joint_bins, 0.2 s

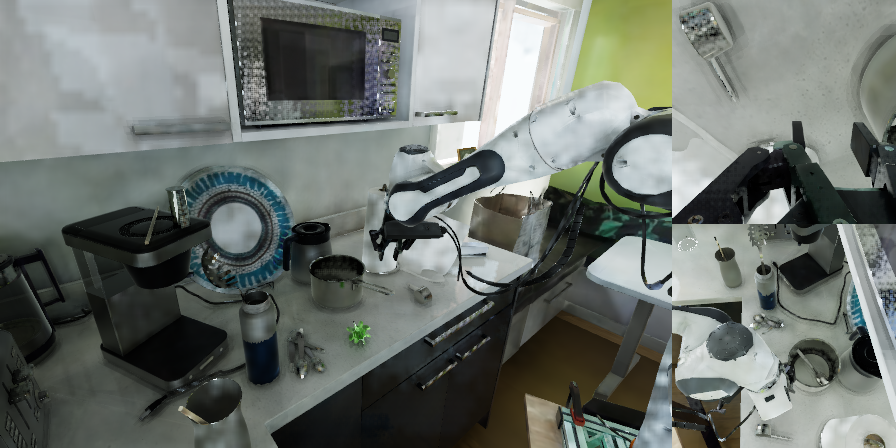R joints -16 9 -13 -114 -4 138 31, 568 -325 145, 19 -20 -96, 84 54 5, 40. Camera 331 525 586, 41 -84 -36, -90 -43 -1

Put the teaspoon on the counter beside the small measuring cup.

128 135 131 142 137 118 133 117
